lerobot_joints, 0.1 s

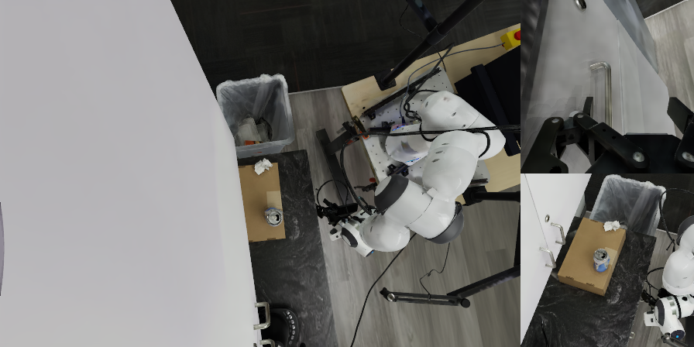R joints 28 60 8 -117 -76 121 45, 386 111 68, 26 -74 -62, -80 19 -57, 88. Camera 647 -19 1367, -3 -8 -100, -94 35 0
{"j1.pos": 28.4, "j2.pos": 59.9, "j3.pos": 8.5, "j4.pos": -116.5, "j5.pos": -76.5, "j6.pos": 120.8, "j7.pos": 44.8, "grip.pos": 100}

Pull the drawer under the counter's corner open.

{"j1.pos": 28.9, "j2.pos": 64.2, "j3.pos": 8.4, "j4.pos": -113.6, "j5.pos": -75.4, "j6.pos": 120.0, "j7.pos": 44.3, "grip.pos": 100}
